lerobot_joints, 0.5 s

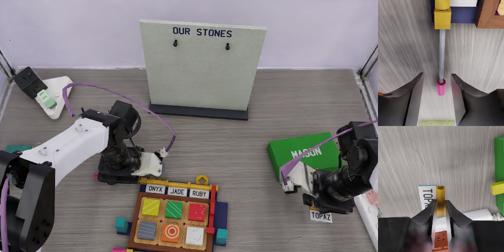R joints -3 85 65 -68 -18 -85, 252 -299 118, 4 30 -95, 99 -12 0, 12. L joints -20 121 86 -54 5 76, 374 190 24, 0 -10 -100, -99 11 -1, 37. Camera -11 2 861, 54 -1 -84, -1 -100 1
{"right_j1.pos": -3.2, "right_j2.pos": 84.9, "right_j3.pos": 64.6, "right_j4.pos": -68.0, "right_j5.pos": -17.5, "right_j6.pos": -85.5, "right_grip.pos": 13, "left_j1.pos": -20.1, "left_j2.pos": 120.7, "left_j3.pos": 86.2, "left_j4.pos": -53.6, "left_j5.pos": 5.1, "left_j6.pos": 76.3, "left_grip.pos": 43}

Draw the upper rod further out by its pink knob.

{"right_j1.pos": -3.2, "right_j2.pos": 84.9, "right_j3.pos": 64.6, "right_j4.pos": -68.0, "right_j5.pos": -17.5, "right_j6.pos": -85.5, "right_grip.pos": 0, "left_j1.pos": -19.8, "left_j2.pos": 120.6, "left_j3.pos": 85.3, "left_j4.pos": -53.2, "left_j5.pos": 4.8, "left_j6.pos": 77.1, "left_grip.pos": 43}
